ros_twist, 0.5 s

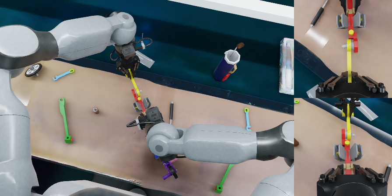R 368 37 61, 40 30 -86, 59 -81 0, 25. L 504 129 58, -21 -15 -96, -59 81 0, 10. Camera 136 -28 1060, 28 7 -96, 24 -97 0

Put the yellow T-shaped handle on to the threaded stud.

right_twist: {linear: {x: -0.001, y: 0.001, z: 0.000}, angular: {x: 0.00, y: 0.00, z: 0.00}}
right_gripper: {position: 0.014}
left_twist: {linear: {x: -0.005, y: 0.009, z: -0.005}, angular: {x: 0.00, y: 0.00, z: 0.00}}
left_gripper: {position: 0.000}
